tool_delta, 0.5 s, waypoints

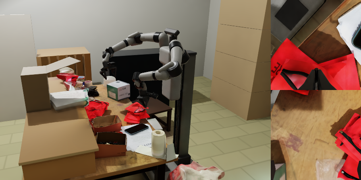R -208 615 1996, 32 86 -39, -77 0 -64, 89. L 74 750 1698, 15 99 1, -45 8 -89, 3. Camera 880, 0 34 94, 100 0 0

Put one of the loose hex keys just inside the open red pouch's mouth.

R500500500500500500501 L482488521496522501497
